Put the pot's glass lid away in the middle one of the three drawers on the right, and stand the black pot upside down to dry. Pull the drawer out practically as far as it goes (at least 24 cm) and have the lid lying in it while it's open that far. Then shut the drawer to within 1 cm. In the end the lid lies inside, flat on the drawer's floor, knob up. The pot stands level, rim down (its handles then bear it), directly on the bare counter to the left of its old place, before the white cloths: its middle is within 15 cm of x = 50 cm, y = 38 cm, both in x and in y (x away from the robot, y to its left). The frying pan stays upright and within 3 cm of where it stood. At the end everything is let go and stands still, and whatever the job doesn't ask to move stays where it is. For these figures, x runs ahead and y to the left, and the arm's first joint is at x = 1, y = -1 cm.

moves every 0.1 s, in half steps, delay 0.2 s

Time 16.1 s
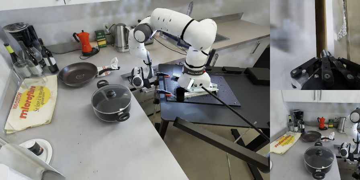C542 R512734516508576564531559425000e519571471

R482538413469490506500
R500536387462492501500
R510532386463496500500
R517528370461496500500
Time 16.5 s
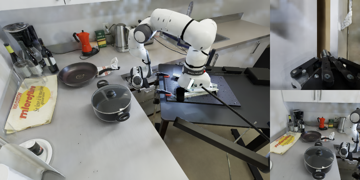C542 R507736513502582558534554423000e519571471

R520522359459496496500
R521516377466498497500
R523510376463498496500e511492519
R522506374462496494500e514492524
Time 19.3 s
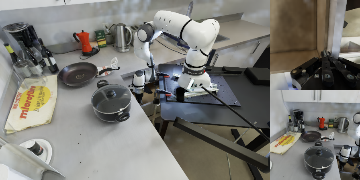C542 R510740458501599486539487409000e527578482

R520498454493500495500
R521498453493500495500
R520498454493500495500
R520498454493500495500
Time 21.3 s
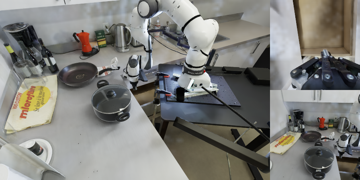C542 R499706482504596526533523409000e527537475

R543346494511486487500
R546344476506486487500
R547334454503484489500
R543366462502488492500
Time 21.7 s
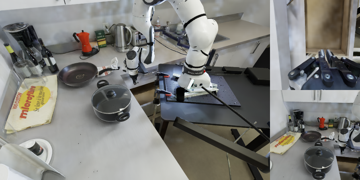C542 R500688481507596528542522412015e533520468

R545360453501488495500
R543356447500488493500
R539342436499486494500
R540372456501488495509
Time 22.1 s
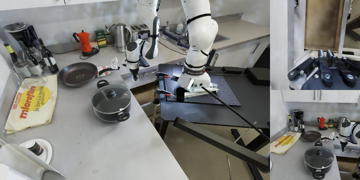C542 R501671473507597524548519414015e542506461

R534368459505486493509
R531364457507484489508
R508356447507480484509
R496350440512476484510
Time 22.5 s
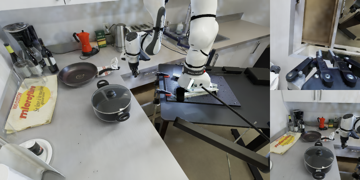C542 R499654463505598521554515417024e555494451

R479354440515472482519
R469362442516470479512
R453378435518470478519
R441390426515472478511
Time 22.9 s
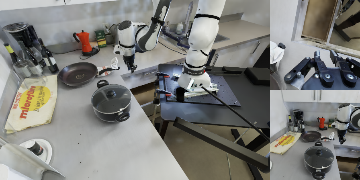C542 R491634453507597524565514425042e565487439

R448418422513476479517
R458442423510480478508
R466462425509482479507
R481480444507488480500
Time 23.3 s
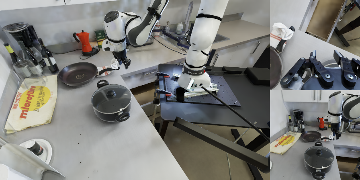C542 R480620441508594532576515437061e567486433

R483488443507488480505
R481492439508488482505
R475492429510484481505
R481494444510488485500
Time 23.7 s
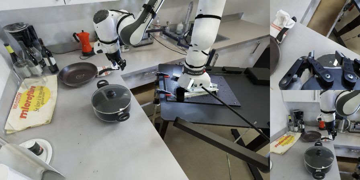C542 R474617430511593534581511443065e562488433

R483498438512488484500
R484502436513490486500
R480504426513490486500
R486504439512494489500
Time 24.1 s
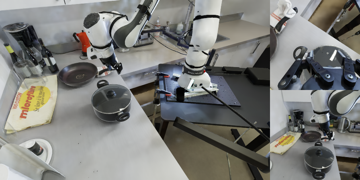C542 R469617420513592536587507451066e554491433

R485506437512492489506
R484506436514492488506
R482506429514492488505
R486504439515494489500
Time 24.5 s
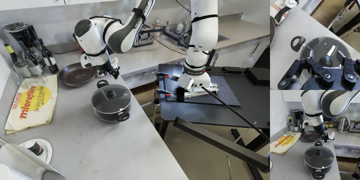C542 R465619409514591538590504457072e546496432

R489504444513494490500
R490502455514496492500
R491500461514496492500
R495498468512498493500
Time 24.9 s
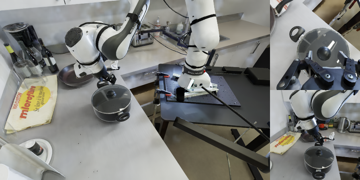C542 R462621398515590541592502462072e539501430

R497496474512498493500
R501494481511498496500
R503492485511500496500
R505490488511500496500
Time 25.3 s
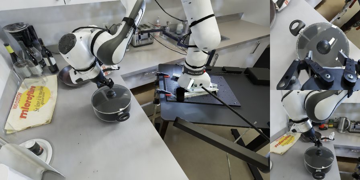C542 R460622393516589542593500464072e535505428

R506490490513500495500
R506490490513498495500
R507490492512498497500
R510490497512500497500
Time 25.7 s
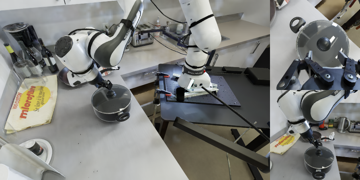C542 R459622390516589543594499465072e532507427

R511488503512500497500
R513486506512502497500
R512486509511502498500
R514486508511502498500
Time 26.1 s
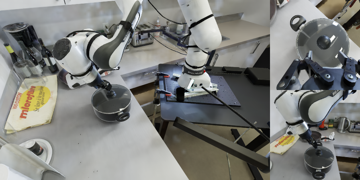C542 R458623389516589543594499466072e531508426

R512488505509502499500
R509490504506500499500
R504494502
R502496503
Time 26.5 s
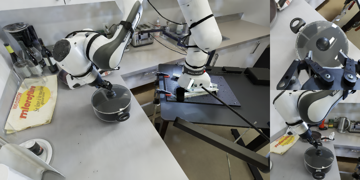C542 R460622389517587546594500466072e531509425

R500498504
hold
hold
hold
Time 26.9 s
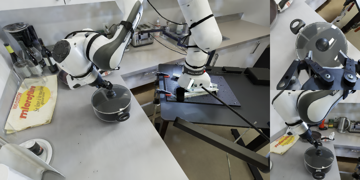C542 R460621389517586547594500466072e531509425

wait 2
R509524516
R516548528
R524570537
R525586539
R522584534497500502493
R519576528497500502493
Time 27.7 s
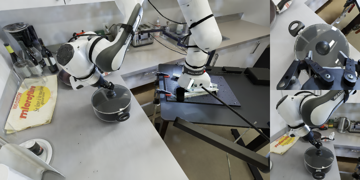C542 R462627395518585549594500466072e531509426

R514566520495500503494
R512558514495500503500
R509544508495500503500
R506532503
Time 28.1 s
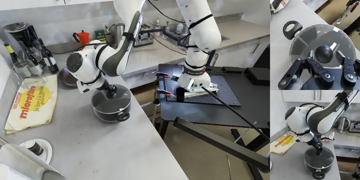C542 R464637400518585549594500465065e529511428

R503522498495500503500
R501516495495500503500
R502516492495500503500
R502516492
